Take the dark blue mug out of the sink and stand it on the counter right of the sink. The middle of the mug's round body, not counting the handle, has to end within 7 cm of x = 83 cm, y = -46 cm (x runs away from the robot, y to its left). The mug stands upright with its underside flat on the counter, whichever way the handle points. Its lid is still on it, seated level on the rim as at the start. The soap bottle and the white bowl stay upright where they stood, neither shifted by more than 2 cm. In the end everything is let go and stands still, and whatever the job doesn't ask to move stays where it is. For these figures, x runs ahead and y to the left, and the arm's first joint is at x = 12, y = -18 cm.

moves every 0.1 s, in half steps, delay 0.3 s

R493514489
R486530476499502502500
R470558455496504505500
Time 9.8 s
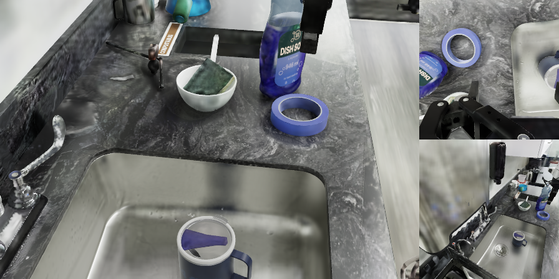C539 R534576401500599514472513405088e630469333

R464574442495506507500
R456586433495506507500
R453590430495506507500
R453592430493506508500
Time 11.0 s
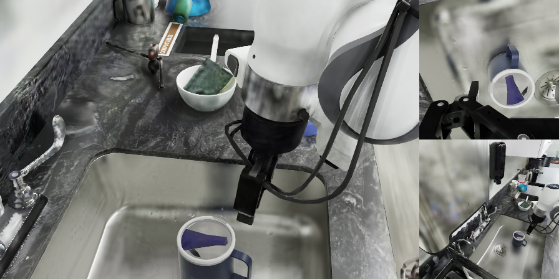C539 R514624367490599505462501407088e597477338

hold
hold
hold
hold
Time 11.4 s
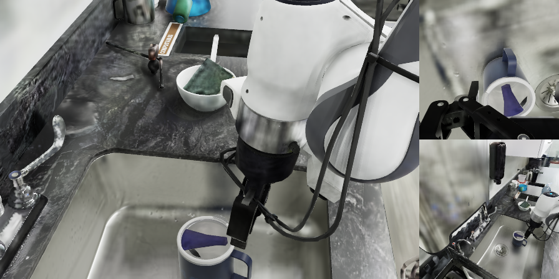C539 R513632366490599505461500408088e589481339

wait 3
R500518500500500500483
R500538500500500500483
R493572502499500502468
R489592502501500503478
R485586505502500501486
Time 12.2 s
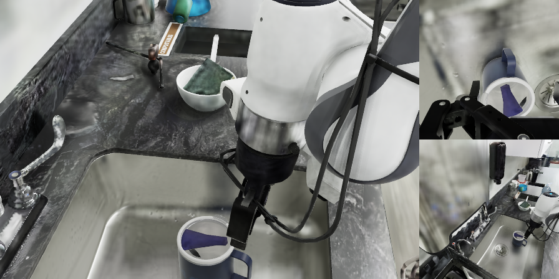C539 R513634365490599504461500408081e587482339

R483568505500500500495
R483540505
R490530505
R497516501
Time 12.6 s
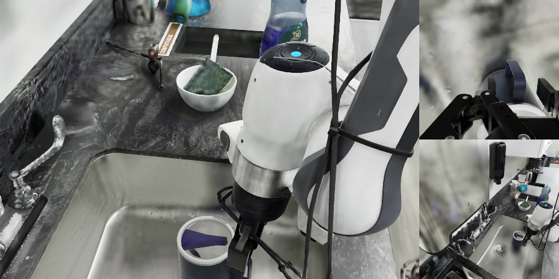C539 R512651366490599504461500408054e575492343

R496506499
hold
hold
hold
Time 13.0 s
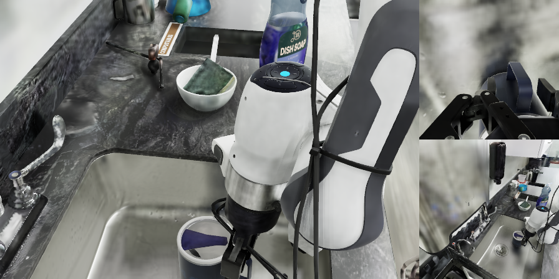C539 R510656366490599504461500408054e571496345

hold
R500502500502500501460
R500502500502500501460
R500502500500500500460
R500502500500500500460
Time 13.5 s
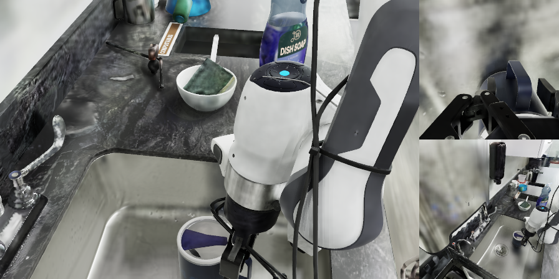C539 R510656366489599504461500408053e571496345

R499500502500500500469
R499500497500498500478
R500500500500500500487
R500498500500500500487
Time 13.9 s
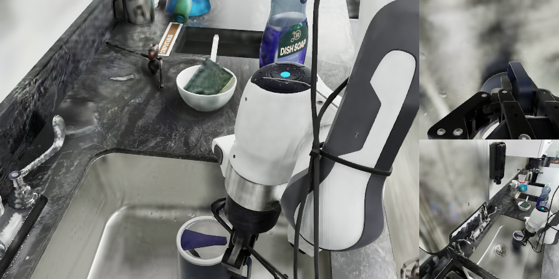C539 R510656366489599504461500408023e571497345

R500486500500500500487
R500472500
R502452501
R502444501
R502456501
R503470499
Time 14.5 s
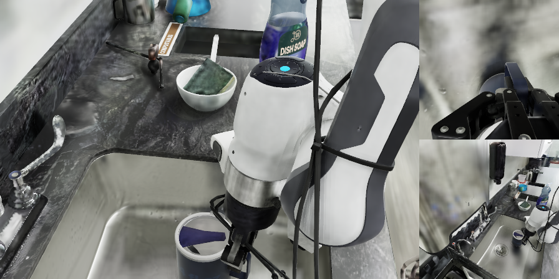C539 R510654366489599504461500408014e572495344

R503488499
R502494501
hold
hold
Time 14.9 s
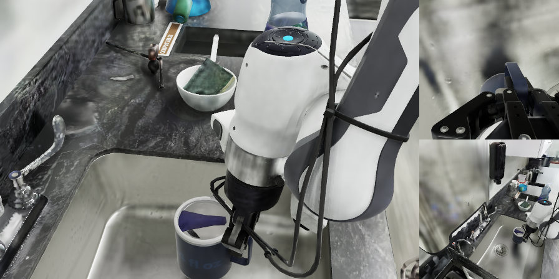C539 R510645366489599504462500408014e578489342

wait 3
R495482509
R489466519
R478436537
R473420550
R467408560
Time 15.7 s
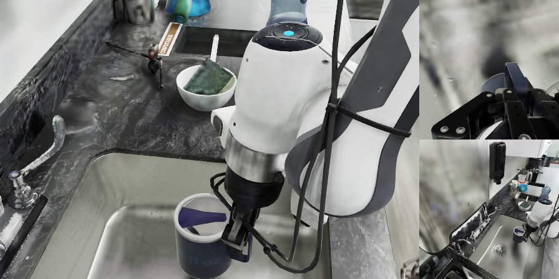C539 R509643367489599505461500408014e580488342

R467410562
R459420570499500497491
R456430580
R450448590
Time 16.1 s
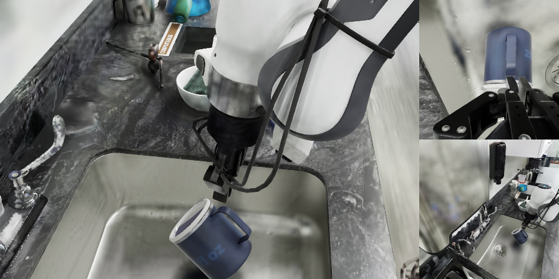C539 R503625379489599505461500408006e588482343

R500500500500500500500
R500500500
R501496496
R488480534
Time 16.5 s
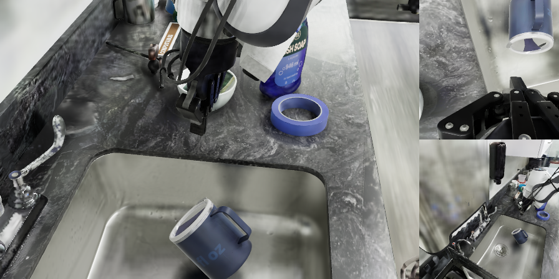C539 R495611394489599505461501408001e590482346

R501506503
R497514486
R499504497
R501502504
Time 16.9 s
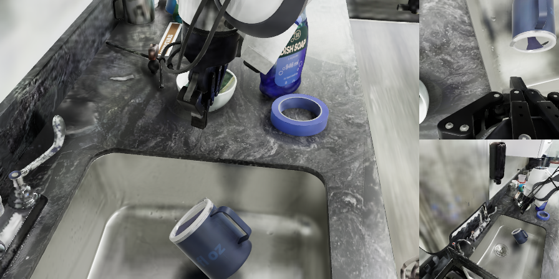C539 R495609395489599505461501408001e591481346

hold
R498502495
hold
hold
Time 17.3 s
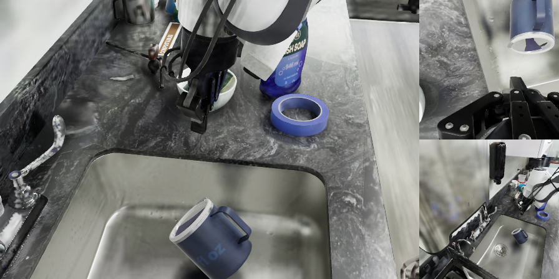C539 R495610395489599505461501408001e590481346

hold
R505512491493500489520
R511524483487498476520
R508530477484498469540
R508532477484498469532
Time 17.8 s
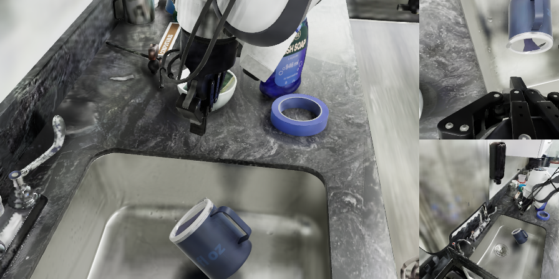C539 R495611394490599504461500408002e589482346

R511532474482498468533
R511530474482498468523
R511528476483498466514
R511530476483500466505
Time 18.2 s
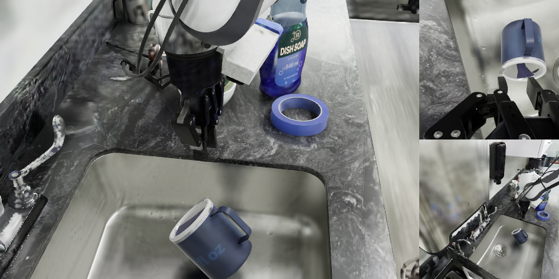C539 R498617389509599494462498407031e582487348

R509530476482500468500
R511530476482498468500
R509522482485498471500
R505518487487500476500
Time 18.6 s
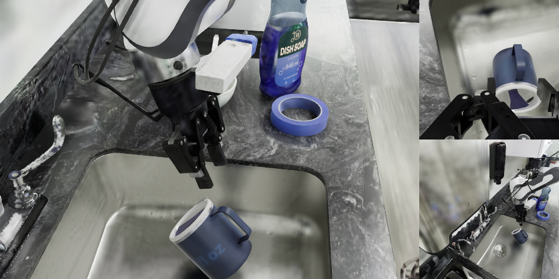C539 R502625383536591480462495407054e570500352

R500506494493500489500
hold
R502492501
R503496499
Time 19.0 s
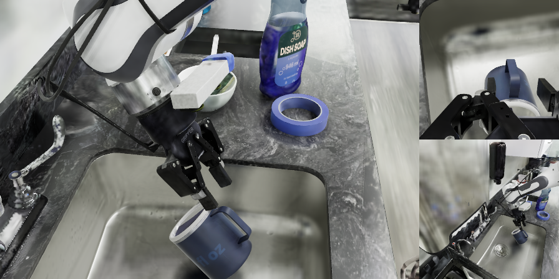C539 R504630379552581472462492408054e562513356

hold
hold
hold
hold
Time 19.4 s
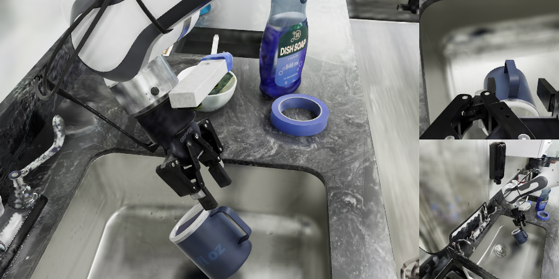C539 R504630378553580471462491408054e562514356

R508516496
R514534490
R518546485
R516544487
R512532490
R509524493
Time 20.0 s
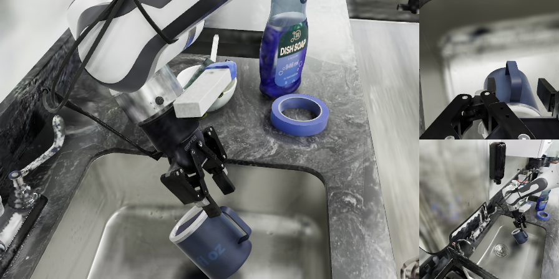C539 R506634377553580471462492408054e562515356

R503512497
hold
hold
hold
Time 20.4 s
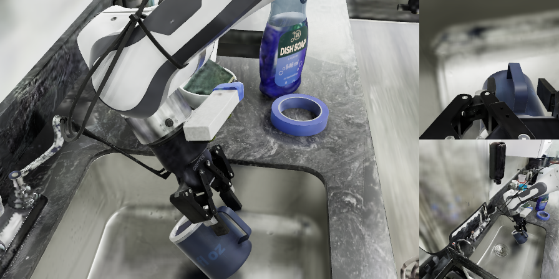C539 R508641375553580471462492408054e561515356

R499500497500500500460
R499500497500500500460
R499500497501500498460
R501500498500500500460
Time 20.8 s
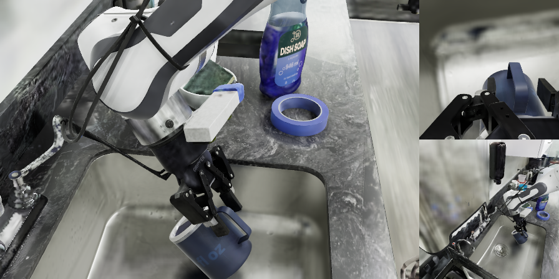C539 R508641375553580471462492408053e561516356

R501502498500500500469
R503502499500500500478
R502500501500500500486
R500500500500500500486
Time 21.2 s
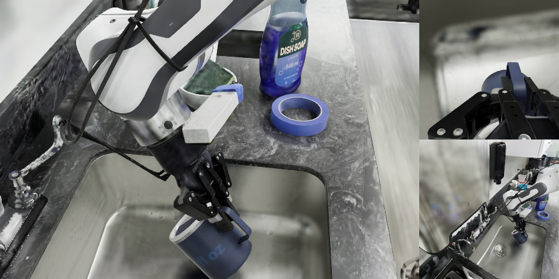C539 R508641375553580472462492408022e561516356

R500498500502500505486
R498496499505500510490
R497496501510500521490
R497494501514502526490
R497494501517502534490
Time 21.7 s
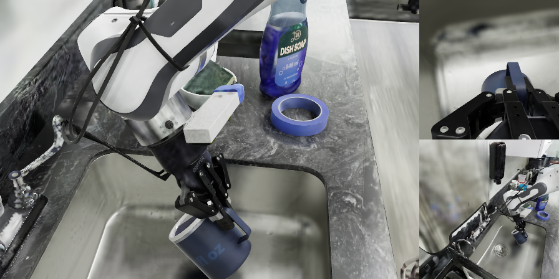C539 R508641375551581472462492408014e562514355

R496496501520502537490
R494498500521502542490
R493498502522502544490
R495496502522500544490
